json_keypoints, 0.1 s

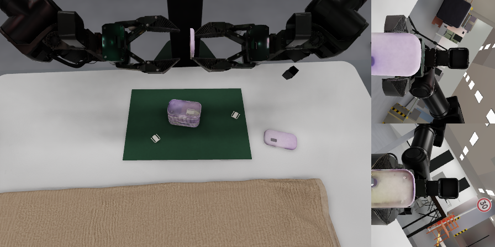R 327 -25 203, 2 100 0, 86 -2 -51, 61. L 322 11 189, -3 -100 -1, -87 2 50, 46. Camera 715 -23 559, -47 1 -88, 4 100 -1
{"right": {"points": [324.5, -144.5, 203.1, 292.6, -23.8, 223.9, 362.1, -25.3, 183.1]}, "left": {"points": [325.5, 130.5, 190.0, 293.4, 11.2, 206.0, 350.8, 9.8, 172.8]}}

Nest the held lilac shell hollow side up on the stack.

{"right": {"points": [325.4, -141.3, 204.3, 293.3, -20.5, 225.4, 363.5, -22.1, 184.1]}, "left": {"points": [325.2, 130.1, 190.2, 296.2, 10.8, 204.4, 347.0, 9.4, 175.0]}}
